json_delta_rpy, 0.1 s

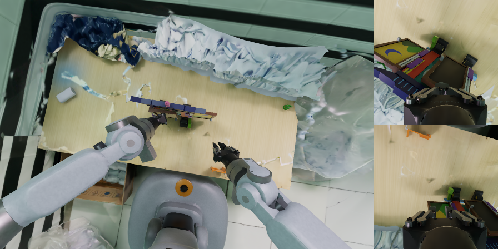R 462 -98 233, 34 26 -90, -21 96 19, 19. L 545 124 223, 38 -18 -91, -39 86 -33, 0. Camera 473 15 987, 6 2 -100, 15 -99 -1

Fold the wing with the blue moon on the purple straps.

{"right": {"position": {"x": 9.7, "y": -1.8, "z": 0.9}, "rotation": {"roll": 1.8, "pitch": 2.3, "yaw": -4.8}}}
